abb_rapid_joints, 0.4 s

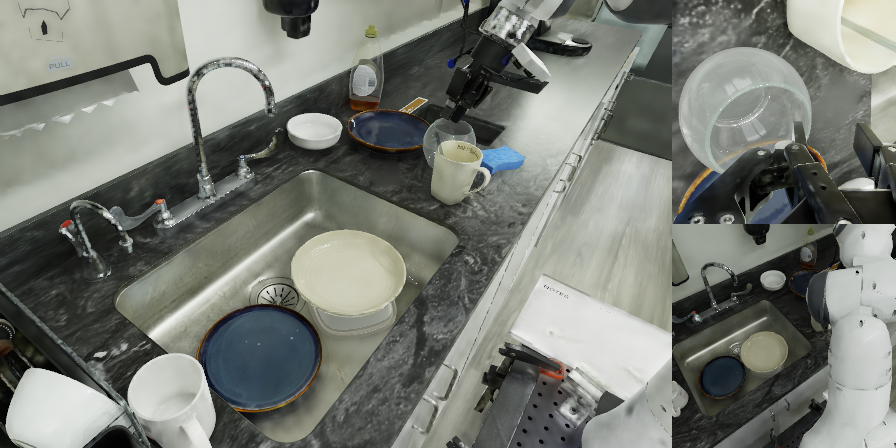R joints -22 32 -31 -91 42 102 -54, 511 -401 141, 23 40 -89, 19 88 44, 40. Camera 205 449 542, 44 -63 -64, -80 -60 5
MoveAbsJ [-22.3,31.6,-31.5,-90.8,42.4,102.2,-53.8], vmax, fine, tool0;
g_MoveTo 40.2;

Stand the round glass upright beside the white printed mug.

MoveAbsJ [-26.6,40.5,-30.1,-77.1,42.6,92.2,-45.6], vmax, fine, tool0;
g_MoveTo 40.5;
